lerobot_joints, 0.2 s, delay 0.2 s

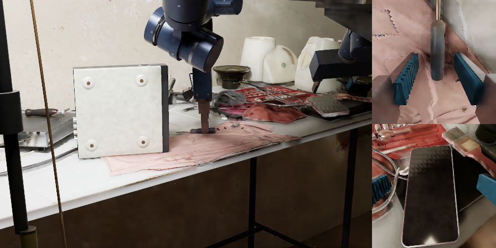R joints 101 -92 24 110 -44 -119 -105, 332 -335 85, 60 -44 -67, -54 -84 7, 91. L joints -130 -115 151 -58 -26 96 -114, 415 55 25, -3 -4 -100, 75 -66 0, 38. Camera -616 924 394, 76 -60 -26, -62 -79 0
{"right_j1.pos": 100.6, "right_j2.pos": -92.0, "right_j3.pos": 23.8, "right_j4.pos": 110.2, "right_j5.pos": -44.2, "right_j6.pos": -119.0, "right_j7.pos": -105.2, "right_grip.pos": 99, "left_j1.pos": -129.7, "left_j2.pos": -115.3, "left_j3.pos": 150.7, "left_j4.pos": -57.7, "left_j5.pos": -26.2, "left_j6.pos": 96.5, "left_j7.pos": -113.6, "left_grip.pos": 41}

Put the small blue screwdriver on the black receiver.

{"right_j1.pos": 100.6, "right_j2.pos": -92.0, "right_j3.pos": 23.8, "right_j4.pos": 110.2, "right_j5.pos": -44.2, "right_j6.pos": -119.0, "right_j7.pos": -105.2, "right_grip.pos": 100, "left_j1.pos": -129.2, "left_j2.pos": -115.4, "left_j3.pos": 150.9, "left_j4.pos": -56.8, "left_j5.pos": -25.8, "left_j6.pos": 95.4, "left_j7.pos": -113.4, "left_grip.pos": 0}
